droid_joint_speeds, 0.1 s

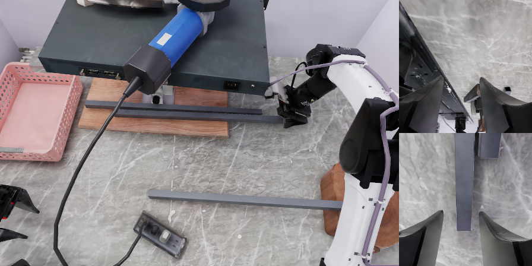R joints -3 134 114 -70 -25 -93, 459 -291 39, 3 43 -90, 100 0 4, 43. L joints 27 66 49 -77 4 -53, 131 328 102, -3 -9 -100, 99 -16 -1, 47. Camera 2 -3 700, 51 -4 -86, 1 -100 6

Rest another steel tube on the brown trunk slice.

[0.01, 0.00, -0.06, 0.08, 0.00, 0.02, 0.50, 0.00, 0.00, 0.00, 0.00, 0.00, 0.00, 0.46]
